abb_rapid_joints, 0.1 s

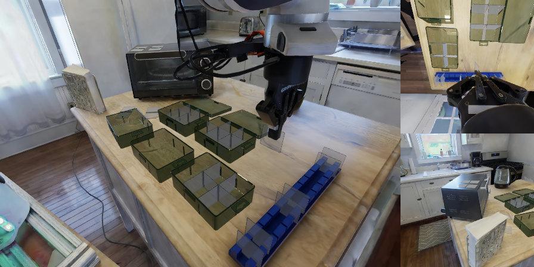R joints -76 24 28 -105 -14 125 66, 400 -495 143, -1 -1 -100, 96 -29 -1, 2. Camera 9 -560 384, 71 45 -54, 52 -85 -4
MoveAbsJ [-76.2,24.3,28.1,-104.7,-13.8,124.7,65.9], vmax, fine, tool0;
g_MoveTo 1.9;

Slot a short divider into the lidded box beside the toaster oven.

MoveAbsJ [-73.6,20.9,28.3,-109.5,-11.1,127.1,68.3], vmax, fine, tool0;
g_MoveTo 0.0;
